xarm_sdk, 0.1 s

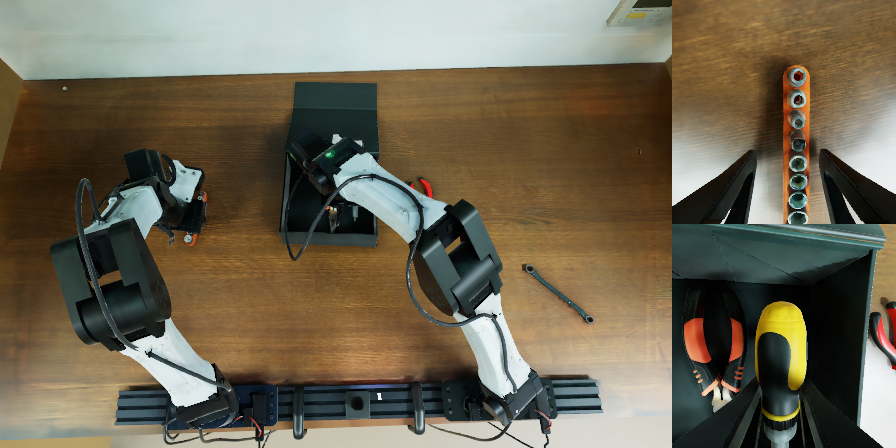R 407 -7 61, 29 -23 -93, -8 -97 22, 26. L 379 345 16, 24 -5 -97, -19 -98 1, 50. Camera 23 35 914, 35 0 -94, -3 -100 -1
right.set_servo_cartesian([406.9, -6.8, 60.8, 166.9, -17.2, -0.9])
right.set_gripper_position(232)
left.set_servo_cartesian([379.0, 345.5, 15.8, 179.6, -14.3, -11.1])
left.set_gripper_position(436)

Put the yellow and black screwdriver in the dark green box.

right.set_servo_cartesian([400.1, -11.1, 27.5, 165.0, -14.1, 0.4])
right.set_gripper_position(0)
left.set_servo_cartesian([380.8, 343.1, 14.9, 179.7, -14.1, -10.7])
left.set_gripper_position(442)
